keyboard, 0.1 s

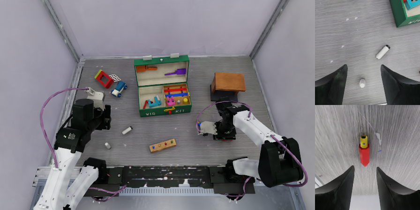R 322 902 338, 1 100 0, -1 0 100, 35. L -254 744 366, 9 65 76, 99 1 -13, 52. Camera 955, -2 87 50, 100 2 0

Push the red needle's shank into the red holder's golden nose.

R> f1 s2 k1 L> x1
